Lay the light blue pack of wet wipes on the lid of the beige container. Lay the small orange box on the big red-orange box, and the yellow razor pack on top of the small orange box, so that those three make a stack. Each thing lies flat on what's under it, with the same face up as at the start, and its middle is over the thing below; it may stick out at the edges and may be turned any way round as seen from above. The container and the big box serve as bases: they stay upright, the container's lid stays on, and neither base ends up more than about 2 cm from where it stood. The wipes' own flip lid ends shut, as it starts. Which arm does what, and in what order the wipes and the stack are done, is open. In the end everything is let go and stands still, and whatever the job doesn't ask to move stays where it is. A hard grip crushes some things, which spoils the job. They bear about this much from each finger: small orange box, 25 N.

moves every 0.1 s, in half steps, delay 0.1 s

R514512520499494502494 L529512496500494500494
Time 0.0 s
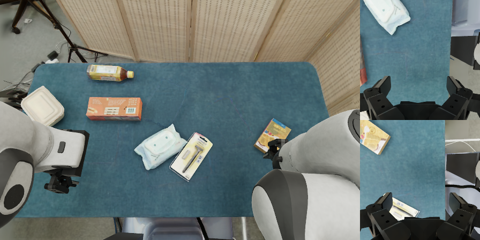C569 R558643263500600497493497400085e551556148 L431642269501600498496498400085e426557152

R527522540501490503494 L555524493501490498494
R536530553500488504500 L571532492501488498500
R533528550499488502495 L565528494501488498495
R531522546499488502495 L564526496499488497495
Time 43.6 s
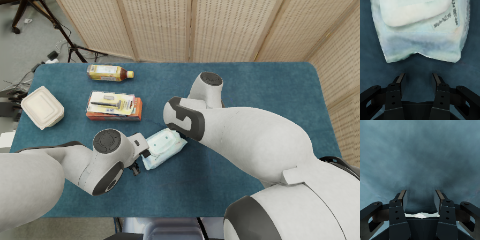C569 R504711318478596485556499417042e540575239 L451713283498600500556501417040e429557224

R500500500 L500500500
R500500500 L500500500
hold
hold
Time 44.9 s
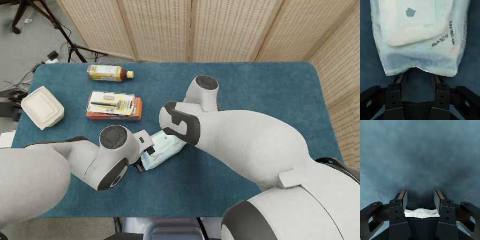C569 R500712315478596485556500417042e539574238 L454713285498600500556501417040e430558226

R487494494 L519494512
R489472495 L517470511
R487450491 L513448509
R485458490 L512454508
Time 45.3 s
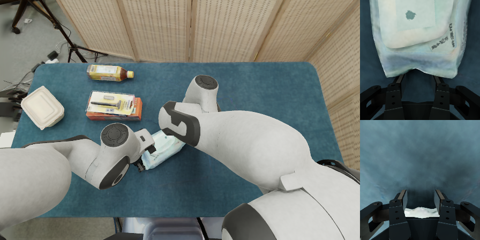C569 R500708315478597486556500417042e539573237 L455710286498600499556500417040e430557225

R486486488 L513480504
R487512489 L515504505
R487508494 L513500509
R485496495 L512492512
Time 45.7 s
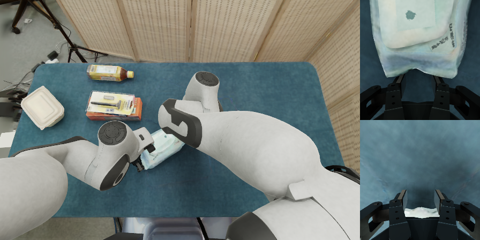C569 R500705315478597485556500417042e540571235 L455707285498600499556500417040e431555220

R486496493 L513492511
R486498493 L512494508
R486500493 L512494508
R482456491 L508450511503502499500
R479414492497502501500 L503408513
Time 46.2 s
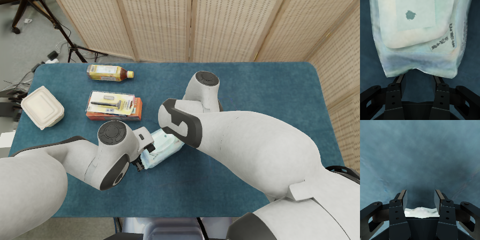C569 R500704315478597486556500417042e540570234 L455706286498600499556500417040e431554218

R465386494496506503500 L487382518504506500500
R457400492494510504500 L477396520503510499500
R445446495493512505500 L462438528499512497500
R438468499495514506500 L455460533499514497500
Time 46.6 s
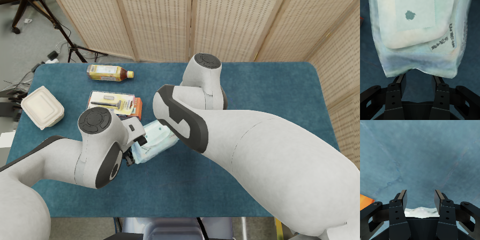C569 R495684315476596486551500414042e541563226 L449687289497600501552502414040e435550200

R440476499496514507500 L457472532501514498500
R438484499496514507500 L458482531501514498500
R434492499496516507500 L455488533501516498500
R433498500496516507500 L452494534501516498500
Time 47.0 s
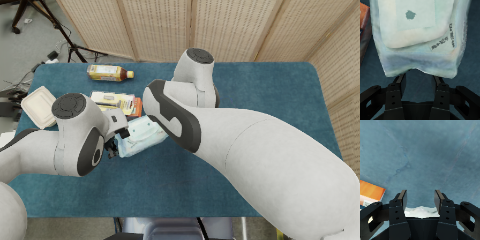C569 R486680316471595487542500409042e540563226 L437682294497600501542502409040e433550199

R429498503496516507500 L451498536501516498500
R431496504496516507500 L455498538501516498500
R431496504496516507500 L455498536501516498500
R428498502496516507500 L454498535501516498500
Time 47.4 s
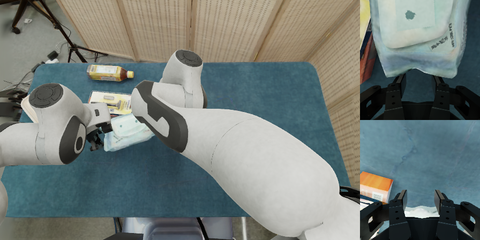C569 R475680317466593489531500405042e537565227 L424682301497600501532502405040e429550205

R429500503498516508500 L454496535499516497500
R429498503498516508500 L455496536499516497500
R428496502498516508500 L454498535499516497500
R427496504498516508500 L454498535501518498500
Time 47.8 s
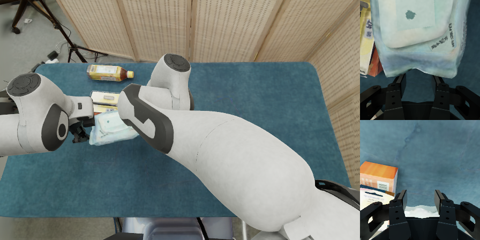C569 R463680318461591491520499402042e534567229 L411682308498600501520502402040e425552211

R428496505498516508500 L456498534501518498500
R427498504500518509500 L456498534498516499500
R426498506500518509500 L456498534498516499500
R424496505500516509500 L455498533499516497500
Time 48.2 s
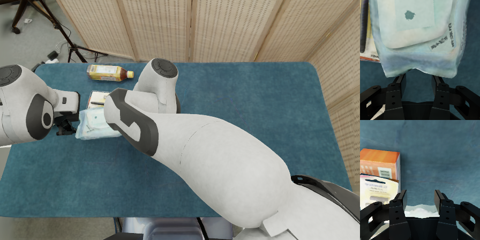C569 R451680318455589496508499400042e530569230 L398682315497600502508502400040e420554217

R423496507500516509500 L455498533499516497500
R423496507500518509500 L456498534499518497500
R425496508501518507500 L458498535499518497500
R423496507501518507500 L457498532497518496500
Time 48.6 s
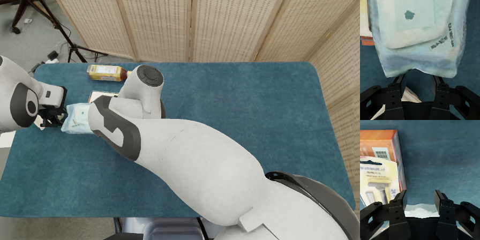C569 R438680319451587502496499400042e526572231 L386682322498600503496503400040e414558223

R420494509502518510500 L455498532497518496500
R422496509502518510500 L457498532497516496500
R421496510502518510500 L457500532499516497500
R420494509503518508500 L457500532498518499500
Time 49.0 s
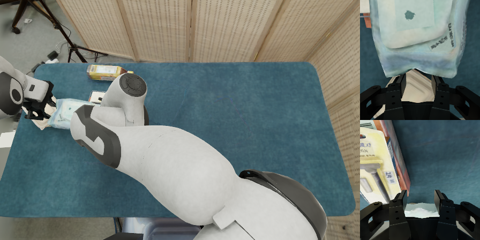C569 R426680320448585508485499401042e520576232 L374682328498600503485502401040e409562228

R420494512503518508500 L457498532496518498500
R419496511503518508500 L458496531497518496500
R420496514503518508500 L460496532498518495500
R420494514504518506500 L461498530497518496500
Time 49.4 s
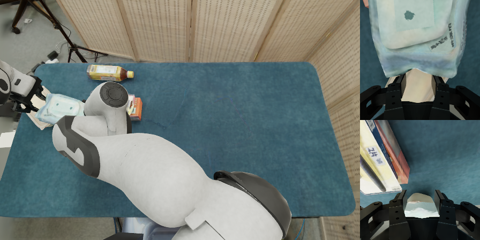C569 R410681321444582516471499404042e512582232 L360682337497600503471502404040e403568235

R420492514505518507500 L461500530497518496500
R420492514505518507500 L460498532497518496500
R421496515505518509500 L462498528496518494500
R421498515505518507500 L462500528496518496500
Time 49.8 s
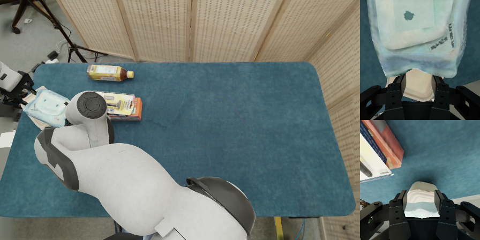C569 R396680322443579525459499409042e503590230 L349682343498600503459502409040e397576240

R423500516505518507500 L461502530497518496500
R424500514506518505500 L462502528497516496500
R430516515506516505500 L466516523498514495500
R436532513506514505500 L470528521497514496500
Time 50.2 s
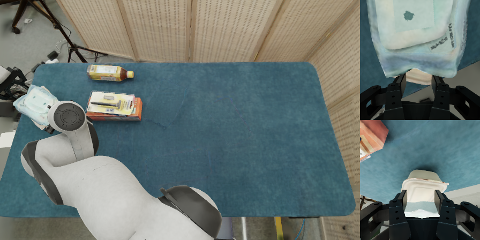C569 R381682323444576533448499415042e493601227 L338684350498600503448501414040e391586246

R444540515504512504500 L477536520497514496500
R465516512504508504500 L493518510497508496500
R480510508 L504514502
R490514506 L509518495
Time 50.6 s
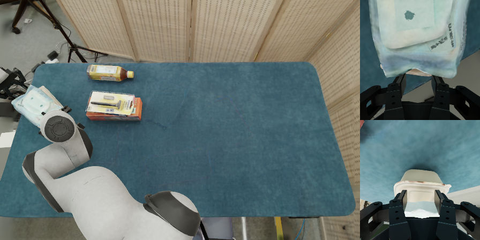C569 R373690324445574539442499419042e486616226 L332690354498600503443501418040e387596250

R488528505 L508528497497504496500
R484524505504502502500 L505526498
R486510506 L508514497
R488502505 L509508495
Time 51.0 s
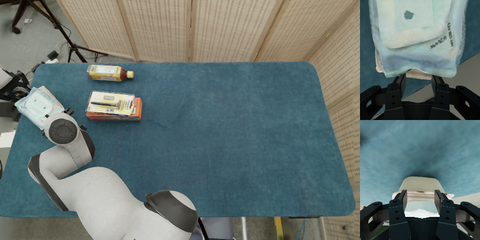C569 R372696325445574539441500419042e486622226 L331695354498600503442501419040e386599251

R491504505 L510512494
R491504505501502503500 L509512495
R491502505 L509510495
R491500505 L510506494
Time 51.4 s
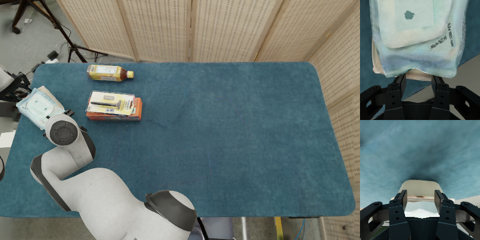C569 R372699325445574539441499419042e486625226 L331698355498600503441501419040e386600251

R494500504 L512508495
R494498504 L512506495
R494496504 L512504493
R494496504 L512500493
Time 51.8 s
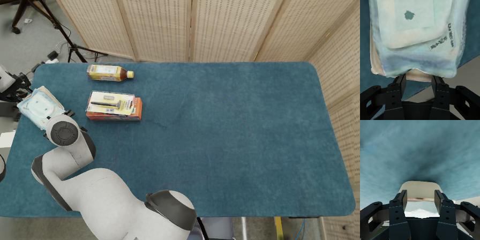C569 R371700325445574540441499419042e486627227 L331699355498600503441501419040e386601252

R496496503 L512498493
R496494503 L512498493
R496494503 L512498493
R496496503 L512500493
R496496503 L512500493
R501496498 L506500496
R507496495 L503500499
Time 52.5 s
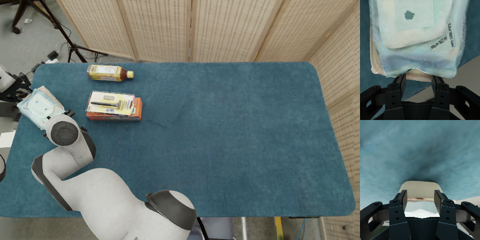C569 R371700325445573540441499420042e486627227 L330699355498600503441501419040e386602252

R508496493 L499498502
R509498491 L496498507
R504496491 L494498508
R507498490 L494498508
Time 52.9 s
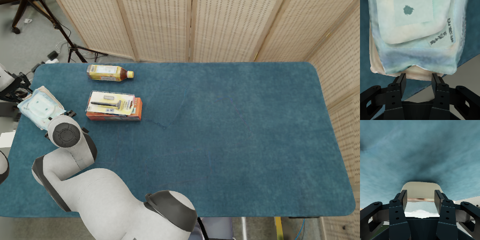C569 R373699324445573540440499420042e486623226 L330700355499600501441501419040e385604253

R507498490 L491496509
R510498489 L491494509
R511490487 L491486509
R514482485 L492478507
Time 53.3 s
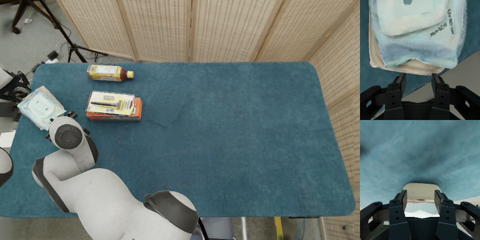C569 R375699323445573540440499420042e486618226 L328699357499600502441501419040e385607254

R522450478 L492448507
R531426473 L492422507
R522446478 L497442505
R508486488 L502478501
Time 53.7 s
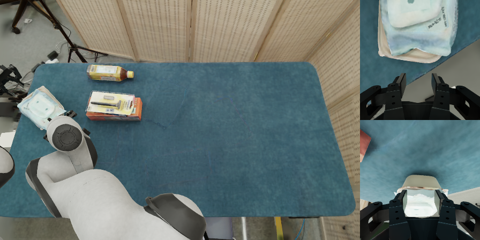C569 R379688319444573540440499420042e488606224 L326689358499600502441501419040e385608254

R498518499 L504512500
R496510503 L500506500
R496494500 L500492500
R496494498 L501494498
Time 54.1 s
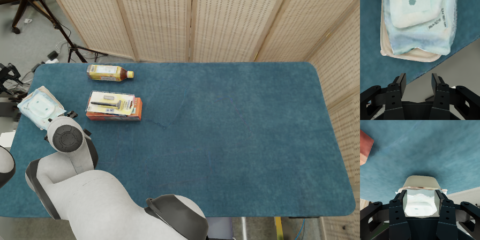C569 R380688319445573540440499420042e489603223 L326688358499600502441501419040e385608254

R499504497 L503504499
hold
hold
hold
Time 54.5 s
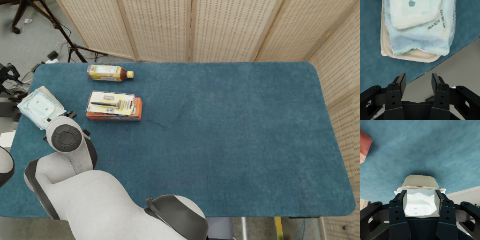C569 R380688318445573540441499419042e489603223 L326688358500600502441501419040e385607254

hold
hold
hold
hold
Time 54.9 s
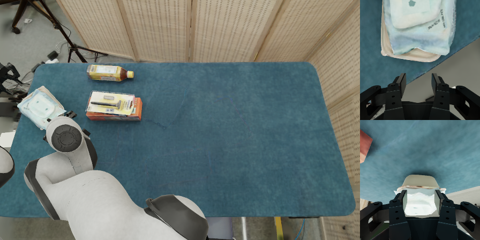C569 R380688318445573540441499419042e489603223 L326688358500600502441501419040e385607254

hold
hold
hold
hold
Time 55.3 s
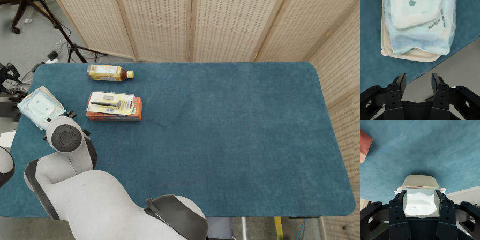C569 R380688319445573540441499419042e489603223 L326688358500600502441501419040e385607254

hold
hold
hold
hold
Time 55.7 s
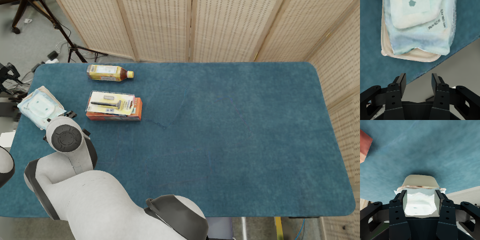C569 R380688318445573540441499419042e489603223 L326688358500600502441501419040e385607254

done
